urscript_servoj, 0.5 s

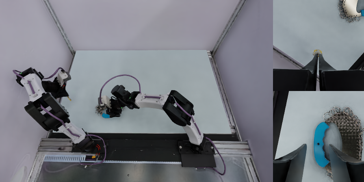R joints 61 123 87 -9 -30 -27, 192 198 63, -14 77 -62, 98 19 1, 45. L joints 42 97 86 -83 37 95, 267 448 165, 37 -50 -79, -79 -62 2, 2. Camera -171 14 939, 51 2 -86, 2 -100 -2
servoj([1.0652, 2.1480, 1.5105, -0.1486, -0.5210, -0.4676]) # right
rq_move(119) # right
servoj([0.7394, 1.6960, 1.5014, -1.4439, 0.6472, 1.6623]) # left
rq_move(250) # left

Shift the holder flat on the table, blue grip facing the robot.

servoj([1.0662, 2.1647, 1.5065, -0.1378, -0.5167, -0.4641]) # right
rq_move(116) # right
rq_move(255) # left
